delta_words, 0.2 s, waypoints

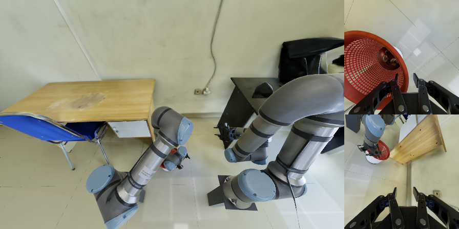R 328 684 475, -51 64 57, -8 -69 72, 53. L 4 1055 344, -18 98 -1, 68 12 -73, 48. Camera 548, -2 72 70, 100 3 0

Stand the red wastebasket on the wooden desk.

R right 0 tipaway 0 L right 0 tipaway 0 close 41
